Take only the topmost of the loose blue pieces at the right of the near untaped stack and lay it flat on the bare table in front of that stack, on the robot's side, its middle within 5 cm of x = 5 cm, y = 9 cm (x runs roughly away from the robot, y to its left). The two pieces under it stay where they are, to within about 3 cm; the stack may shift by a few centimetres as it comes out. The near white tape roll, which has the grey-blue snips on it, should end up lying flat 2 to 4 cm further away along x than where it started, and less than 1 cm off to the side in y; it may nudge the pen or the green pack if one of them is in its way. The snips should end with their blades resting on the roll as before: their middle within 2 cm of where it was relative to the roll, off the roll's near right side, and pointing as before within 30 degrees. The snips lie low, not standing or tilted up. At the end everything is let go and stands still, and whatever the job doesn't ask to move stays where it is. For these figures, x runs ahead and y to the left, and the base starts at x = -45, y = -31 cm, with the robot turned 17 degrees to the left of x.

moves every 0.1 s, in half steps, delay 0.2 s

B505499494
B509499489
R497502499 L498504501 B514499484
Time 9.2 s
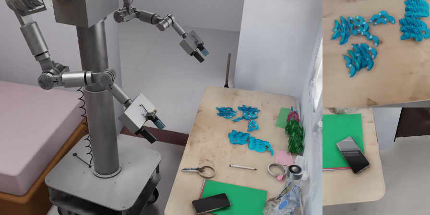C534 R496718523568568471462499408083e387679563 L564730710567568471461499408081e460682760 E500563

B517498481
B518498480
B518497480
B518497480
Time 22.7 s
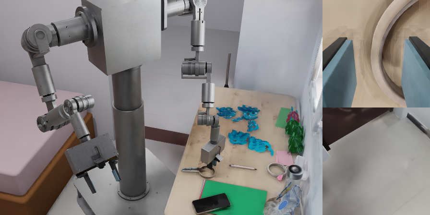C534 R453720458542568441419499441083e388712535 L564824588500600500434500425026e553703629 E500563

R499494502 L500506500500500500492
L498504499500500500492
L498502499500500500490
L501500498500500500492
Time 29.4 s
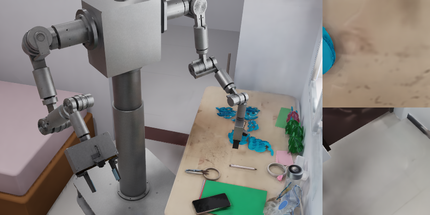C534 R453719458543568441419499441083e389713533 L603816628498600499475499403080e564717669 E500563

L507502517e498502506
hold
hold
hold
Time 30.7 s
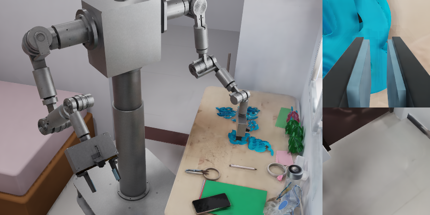C534 R453719458543568441420499441083e389713533 L608820637500600501483501402005e564717672 E500563

L502508501
L502506501
L500506500
L500506500
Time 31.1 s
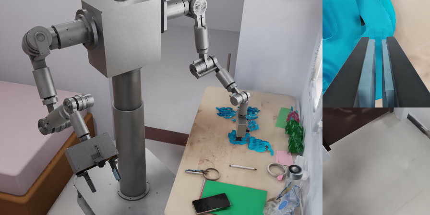C534 R453719458543568441420499441083e389713533 L608821638500600501483501401003e565717672 E500563

L500506500
L500506500
L500506500500498500500
L500508500
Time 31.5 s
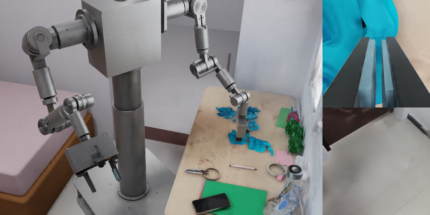C534 R453719458543568441420499441083e389713533 L608822638500600501484501401003e565717671 E500563

L501508498
L501506498
L500506500
L500506500
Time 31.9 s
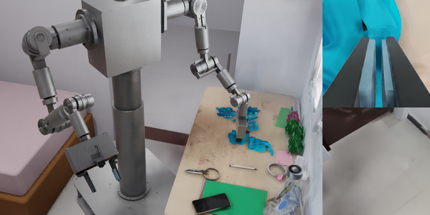C534 R453719458543568441420499441083e389713533 L609823638500600501484501401003e566717670 E500563

L500506500
hold
hold
hold
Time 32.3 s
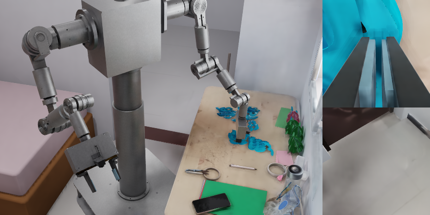C534 R453719458543568441420499441083e389713533 L609824638500600501484501401003e566716670 E500563

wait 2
L500504500
L500506500
L500504500
L500504500
L500506500
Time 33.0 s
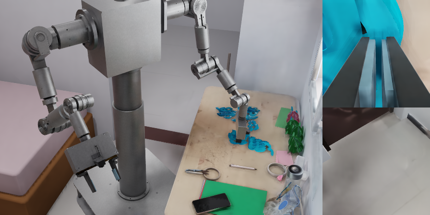C534 R453719458543568441420499441083e389713533 L609825638500600501484501401003e567716669 E500563

L500506500
L500504500
L500504500
L500506500
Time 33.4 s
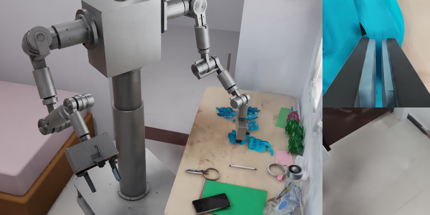C534 R453719458543568441420499441083e389713533 L609826638500600501485501401003e567716669 E500563

L500500500
L500500500
hold
hold
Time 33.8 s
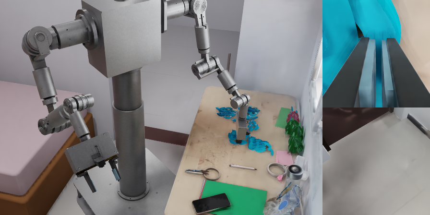C534 R453719458543568441420499441083e389713533 L609826638500600500484500401003e567716669 E500563

hold
hold
hold
hold
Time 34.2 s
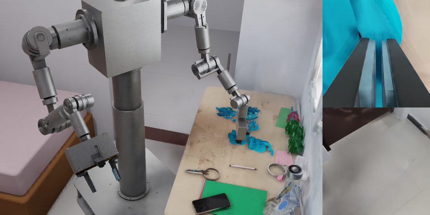C534 R453719458543568441420499441083e389713533 L609826638500600501484501401003e567716669 E500563

hold
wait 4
L500498500
L500494500
L498496499
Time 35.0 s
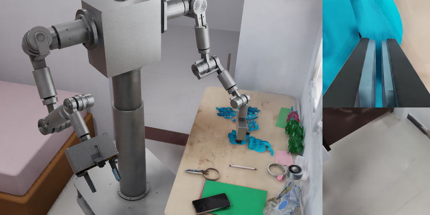C534 R453719458543568441420499441083e389713533 L609826638500600501484501401003e567716669 E500563

L494502501
L493502500
L491502499
L490502498
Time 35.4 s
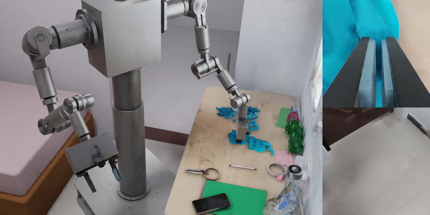C534 R453719458543568441420499441083e389713533 L609825638501600501484501401003e566716669 E500563

L487500498
L485500497
L484502499
L484502499
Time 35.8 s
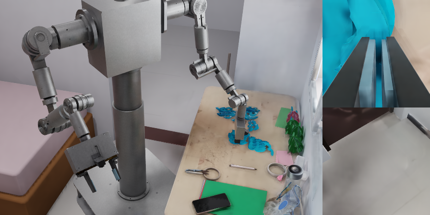C534 R453719458543568441420499441083e389713533 L607825637501600501484501401003e564717670 E500563

L484502499
L482502497
L482502497
L482502497
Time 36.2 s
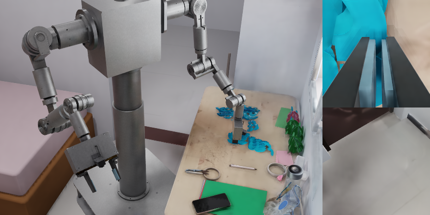C534 R453719458543568441420499441083e389713533 L603825637501600500484501401003e562718671 E500563

L485502497
L485502497
L487500498
L488500499
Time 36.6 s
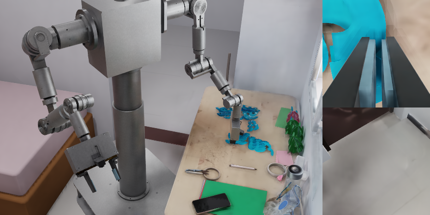C534 R453719458543568441420499441083e389713533 L600825636501600500484501401003e558719672 E500563

L488502499
L491502499
L494502498
L498496499
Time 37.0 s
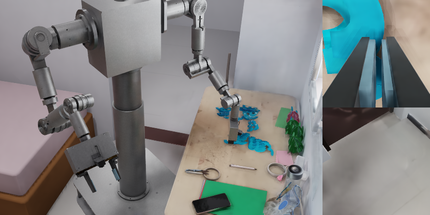C534 R453719458543568441420499441083e389713533 L598825636501600500484501401003e557720673 E500563

L500492500
L500486500
L500482500
L500482500500500500540
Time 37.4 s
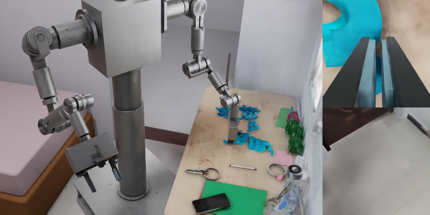C534 R453719458543568441420499441083e389713533 L597823636500600500484501401003e556720673 E500563

L499482502500500500540
L500482500500500500536
L500484500500500500518
L500490500
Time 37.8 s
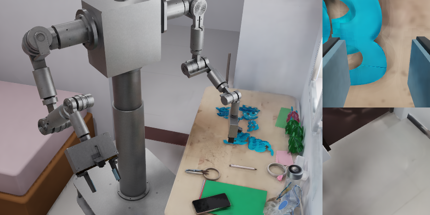C534 R453719458543568441420499441083e389713533 L597819636500600501484501401040e554720675 E500563

hold
hold
hold
hold
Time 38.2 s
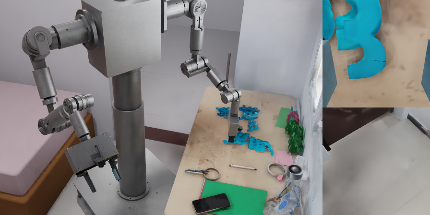C534 R453719458543568441420499441083e389713533 L597817636500600501484501401050e554720676 E500563

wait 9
L491506506
L482510512
L482508512
L486510510
L486516510
L487520508
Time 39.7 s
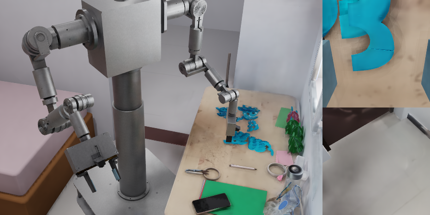C534 R453719458543568441420499441083e389713533 L594819638500600501484501401050e551721678 E500563

L488520506
L492520504
L495520504
L498516503
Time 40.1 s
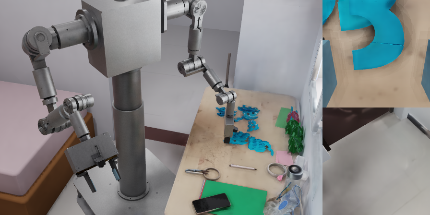C534 R453719458543568441420499441083e389713533 L592822640500600501484501401050e550721678 E500563

L499516502
L500514500
L500510500
L500506500500500500478
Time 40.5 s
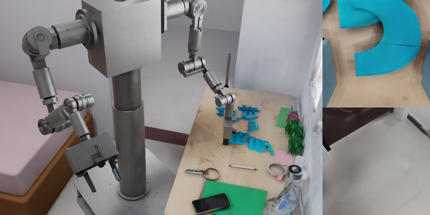C534 R453719458543568441420499441083e389713533 L591826641500600501484501401050e550721677 E500563

L500502500500500500478
L501502498500500500489
hold
hold
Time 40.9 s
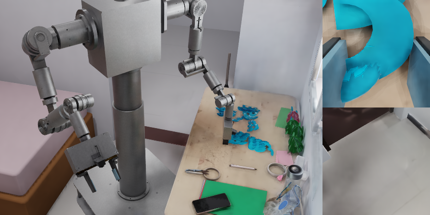C534 R453719458543568441420499441083e389713533 L591827641500600501484501401033e551721677 E500563

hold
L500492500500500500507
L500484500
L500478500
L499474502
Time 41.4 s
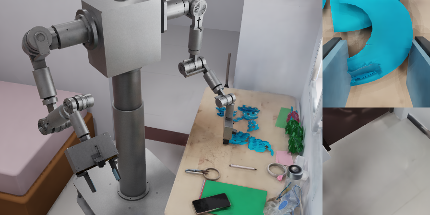C534 R453719458543568441420499441083e389713533 L591825640500600501484501401032e550721677 E500563

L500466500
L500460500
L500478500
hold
